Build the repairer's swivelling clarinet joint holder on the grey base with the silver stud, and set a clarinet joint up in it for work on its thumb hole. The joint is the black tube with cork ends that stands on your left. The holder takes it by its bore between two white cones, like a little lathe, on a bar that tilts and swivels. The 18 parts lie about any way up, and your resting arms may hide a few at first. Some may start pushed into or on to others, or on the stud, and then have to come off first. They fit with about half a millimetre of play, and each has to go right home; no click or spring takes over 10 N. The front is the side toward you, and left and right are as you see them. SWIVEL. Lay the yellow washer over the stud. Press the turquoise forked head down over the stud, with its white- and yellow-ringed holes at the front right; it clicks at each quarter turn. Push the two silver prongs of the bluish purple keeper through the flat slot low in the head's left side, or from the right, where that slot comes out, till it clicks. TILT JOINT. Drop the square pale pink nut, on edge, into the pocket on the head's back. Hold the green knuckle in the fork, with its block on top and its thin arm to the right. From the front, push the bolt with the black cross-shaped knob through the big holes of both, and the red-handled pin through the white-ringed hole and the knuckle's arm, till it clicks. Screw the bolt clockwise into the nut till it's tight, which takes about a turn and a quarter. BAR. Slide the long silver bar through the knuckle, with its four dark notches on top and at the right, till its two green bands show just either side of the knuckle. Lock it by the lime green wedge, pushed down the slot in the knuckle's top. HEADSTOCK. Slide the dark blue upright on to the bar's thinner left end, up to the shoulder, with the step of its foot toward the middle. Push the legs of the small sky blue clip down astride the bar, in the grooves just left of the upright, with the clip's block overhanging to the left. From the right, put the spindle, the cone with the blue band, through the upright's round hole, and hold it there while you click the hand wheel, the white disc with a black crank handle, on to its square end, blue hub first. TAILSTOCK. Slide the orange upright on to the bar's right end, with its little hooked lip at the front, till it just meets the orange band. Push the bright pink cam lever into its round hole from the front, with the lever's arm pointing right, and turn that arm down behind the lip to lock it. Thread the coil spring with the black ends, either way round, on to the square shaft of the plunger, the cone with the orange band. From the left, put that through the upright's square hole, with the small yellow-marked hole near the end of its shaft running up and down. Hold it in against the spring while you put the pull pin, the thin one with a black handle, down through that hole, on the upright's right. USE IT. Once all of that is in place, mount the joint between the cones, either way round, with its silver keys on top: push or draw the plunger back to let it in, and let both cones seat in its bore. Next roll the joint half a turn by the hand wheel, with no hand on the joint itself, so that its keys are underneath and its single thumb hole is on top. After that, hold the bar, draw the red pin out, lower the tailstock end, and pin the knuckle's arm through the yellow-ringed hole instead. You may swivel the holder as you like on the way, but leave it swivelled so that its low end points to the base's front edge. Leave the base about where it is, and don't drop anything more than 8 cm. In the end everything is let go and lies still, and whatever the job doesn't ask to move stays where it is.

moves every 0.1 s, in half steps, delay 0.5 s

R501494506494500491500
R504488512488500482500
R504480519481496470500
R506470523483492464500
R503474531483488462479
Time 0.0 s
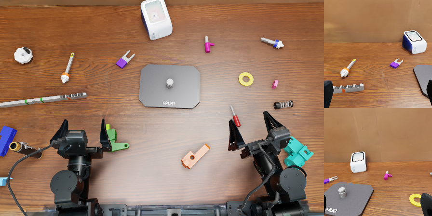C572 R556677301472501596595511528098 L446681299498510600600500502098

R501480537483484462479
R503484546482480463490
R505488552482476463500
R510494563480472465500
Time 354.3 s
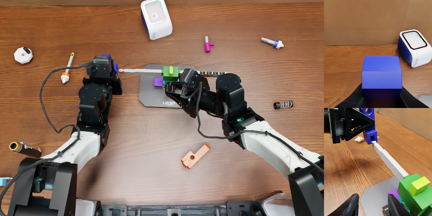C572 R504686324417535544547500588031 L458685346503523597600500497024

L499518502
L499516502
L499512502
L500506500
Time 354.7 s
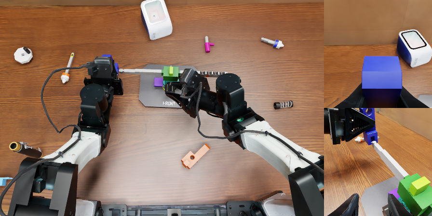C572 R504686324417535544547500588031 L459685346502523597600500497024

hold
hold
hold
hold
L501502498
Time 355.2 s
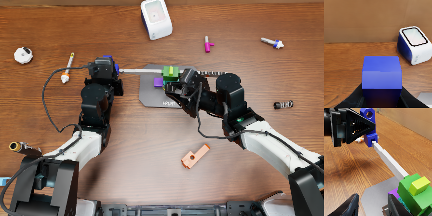C572 R504686324417535544547500588031 L459687346502524597600500498024

hold
L504502498
L507500500
L507500500
L507500500
L507498500
L507496500
L506496502
L504496501
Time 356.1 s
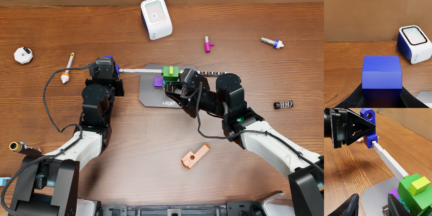C572 R504686324417535544547500588031 L459687346502525597600500498024

L503496502
L502496501
L502496501
L502496501
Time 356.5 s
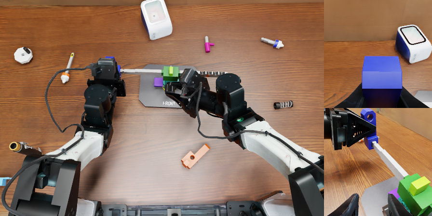C572 R504686324417535544547500588031 L461687345502525597600500498024

L502496501
L502496501
L502496501
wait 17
L503500502499500497490
L503502502
L508502503
L509502501
L511502502
L508502503
L509502504
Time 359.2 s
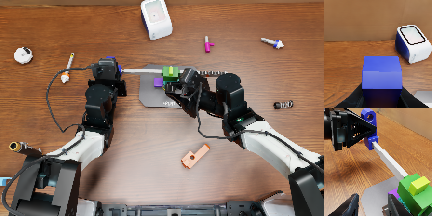C572 R504686324417535544547500588031 L461687345502525597600500498024

L512502503
L511502505
L511502505
L513502506
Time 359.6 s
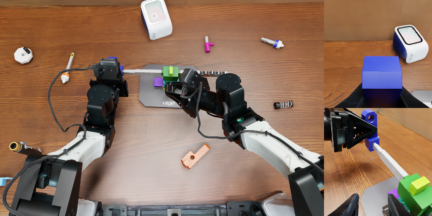C572 R504686324417535544547500588031 L463687345503525597600499497024

L510502507
L510502507
L511502505
L511502505
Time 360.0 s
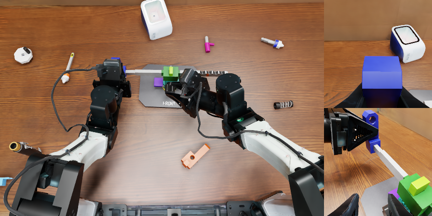C572 R504686324417535544547500588031 L465687345504525597600499496024

L511502505
L513504506
L513504506
L513504506
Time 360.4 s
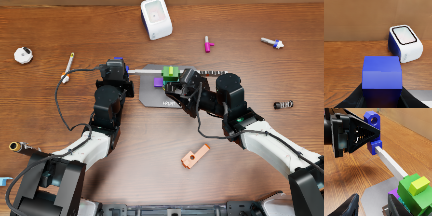C572 R504686324417535544547500588031 L467687345504525597600499496024

L513504506
L511504505
L511504505498498499490
L514504505498500496490
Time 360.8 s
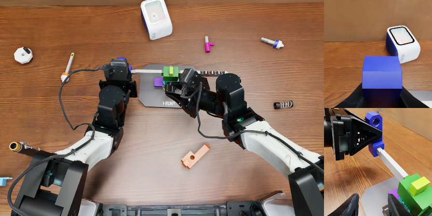C572 R504686324417535544547500588031 L470687345504524597600499497024

L517502504498504496490
L519502504498506496490
L524502504498508496490
L527500504499510494490
